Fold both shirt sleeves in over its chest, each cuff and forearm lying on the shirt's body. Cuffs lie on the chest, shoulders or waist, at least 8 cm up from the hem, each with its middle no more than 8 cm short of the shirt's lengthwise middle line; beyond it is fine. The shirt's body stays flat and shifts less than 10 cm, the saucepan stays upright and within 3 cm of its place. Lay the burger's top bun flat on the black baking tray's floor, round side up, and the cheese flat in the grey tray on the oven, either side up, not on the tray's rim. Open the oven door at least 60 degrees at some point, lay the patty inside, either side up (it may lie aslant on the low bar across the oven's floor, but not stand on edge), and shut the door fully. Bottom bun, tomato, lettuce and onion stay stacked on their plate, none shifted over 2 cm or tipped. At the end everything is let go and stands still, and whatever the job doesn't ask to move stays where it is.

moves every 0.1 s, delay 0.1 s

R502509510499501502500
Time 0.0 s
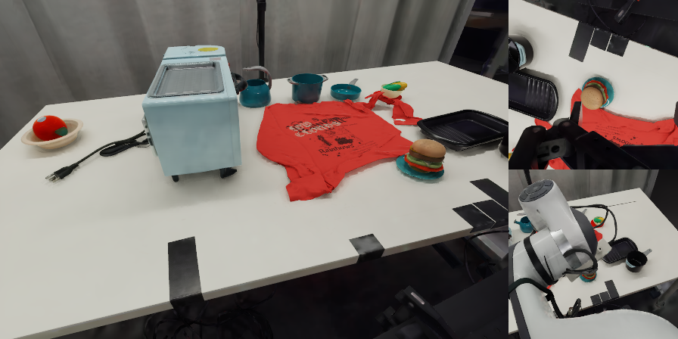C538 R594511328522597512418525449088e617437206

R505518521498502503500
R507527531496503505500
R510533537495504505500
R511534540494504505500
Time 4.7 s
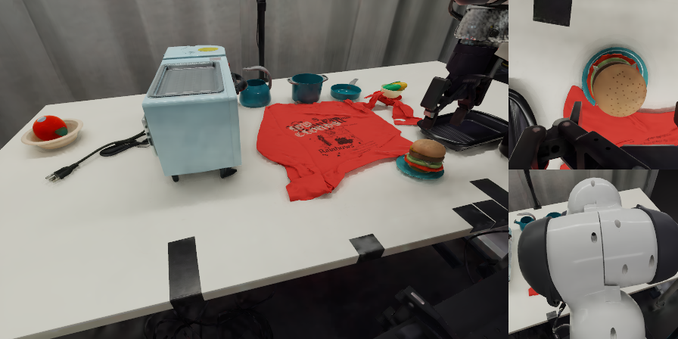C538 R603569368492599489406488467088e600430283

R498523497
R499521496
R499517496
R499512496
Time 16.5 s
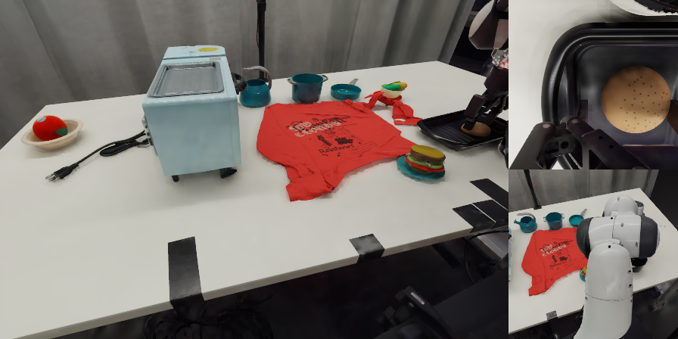C538 R665592409500600500405500467077e618464320

R498498497
R498498497
R498498496
R499498497
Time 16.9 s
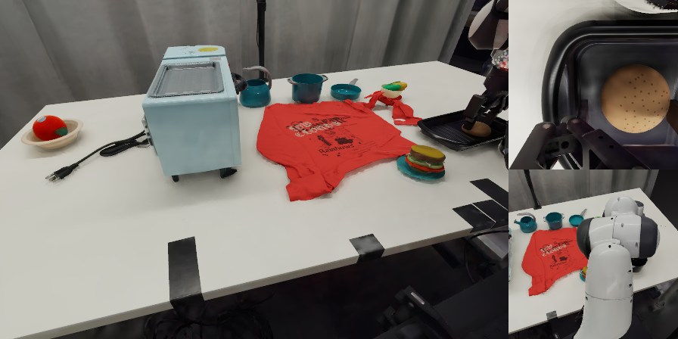C538 R665592410500600500405500467077e618464320

R499498497
R499498498
R500498498
R500498499
R500498499
R500498499
R500498499
R500498499
R500499498
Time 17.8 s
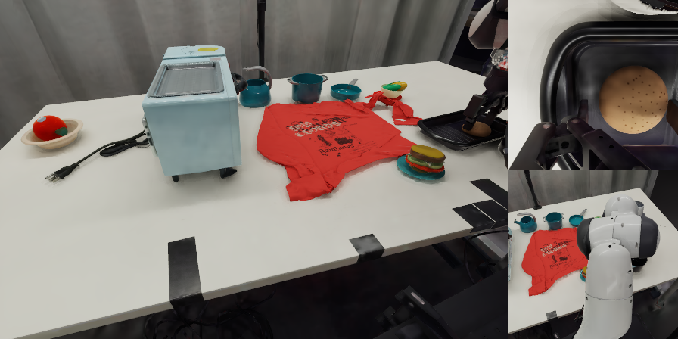C538 R665592409499600499406499467077e618464320

hold
hold
hold
hold
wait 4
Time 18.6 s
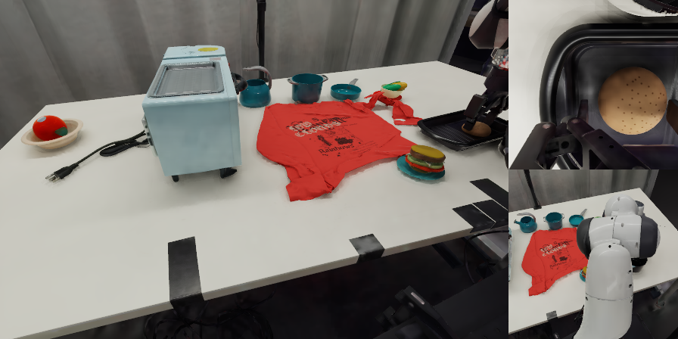C538 R665592409499600499406499467077e618464320

hold
hold
R500486501500497500500
R500473501500494500500
R496453497499489501500
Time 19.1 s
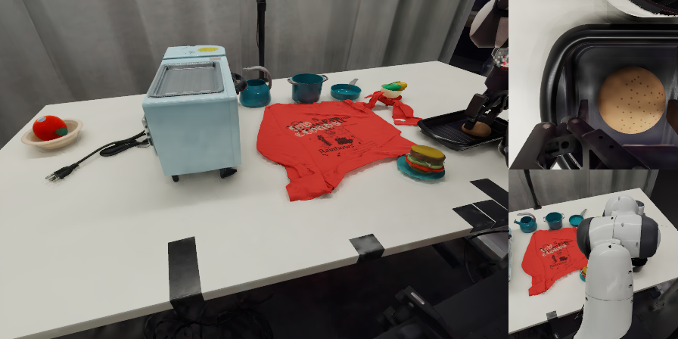C538 R665591409499600499406499466077e618463319

R492437493498485502500
R480445484498484502500
R471459476498485502500
R462476469498485501500
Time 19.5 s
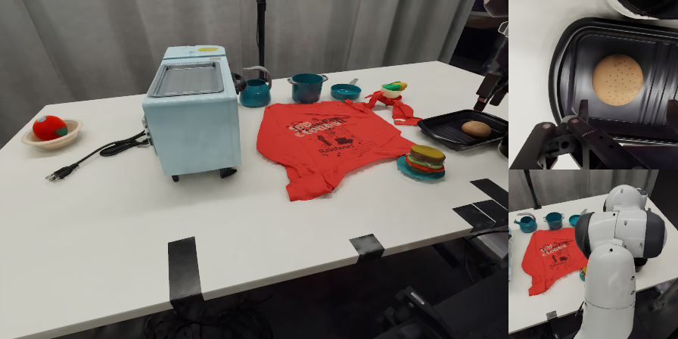C538 R662575408497600499411497454077e617455314

R469490475498489501500
R468497474498490500500
R468500475499490500500
R465501473500489500500
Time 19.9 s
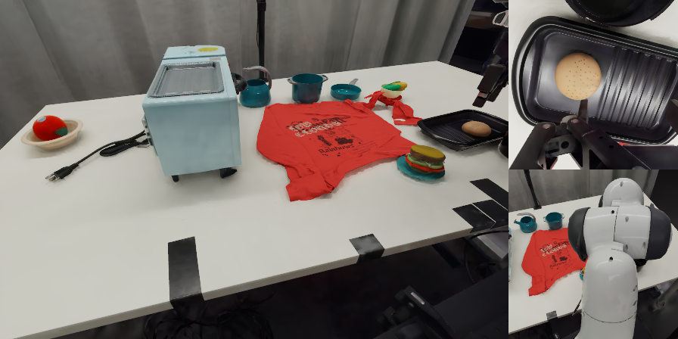C538 R652571401494600496418493444077e614447308

R473500481501492499500
R472498480501491499500
R470497479501491499500
R465497476501489499500
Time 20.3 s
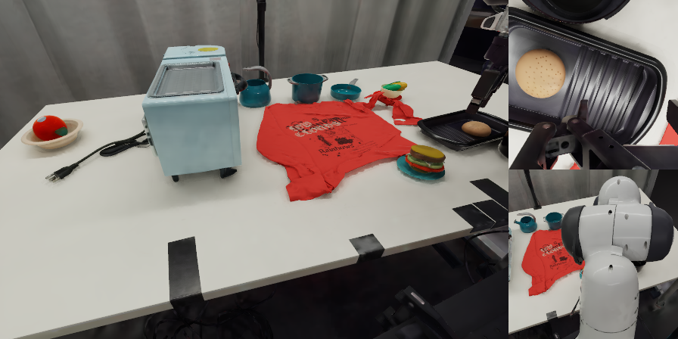C538 R642572394493600494423491437077e611442303

R473497482501492499500
R472497482502491499500
R471497481502491499500
R467497478502489499500
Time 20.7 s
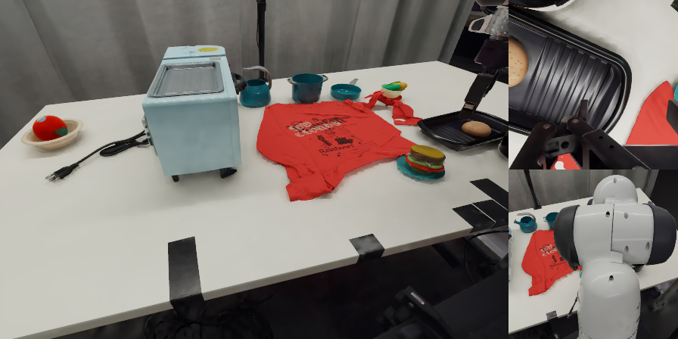C538 R632572387492599492429489430077e608438299

R474497483502492499500
R472496483502491499500
R471496482502491499500
R467497479502489500500
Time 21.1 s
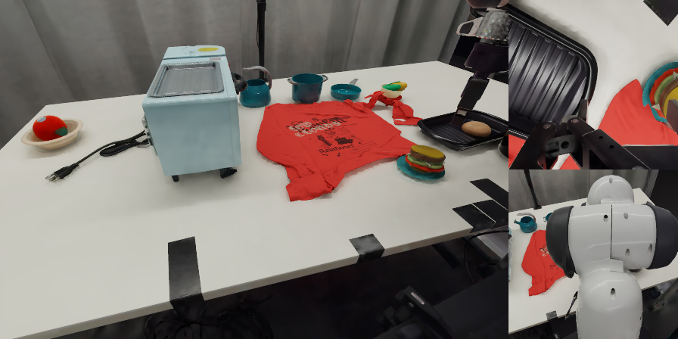C538 R622572380492599491436488424077e606435294

R474497485502492499500
R473498485502491499500
R475499486502491499500
R475500487502491500500
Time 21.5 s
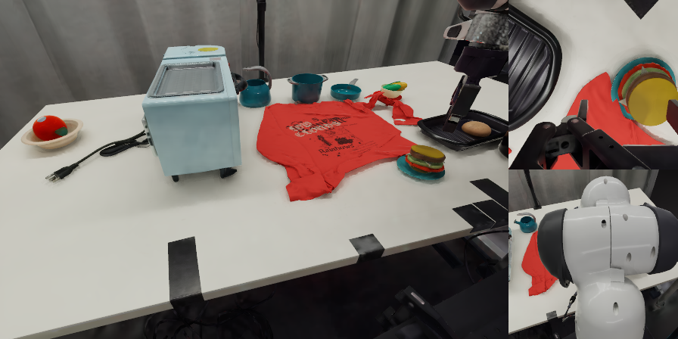C538 R612572374491599489443486419077e604432289

R477500489502492500500
R483499493502494499500
R488502498503495499500
R493505501503495499500
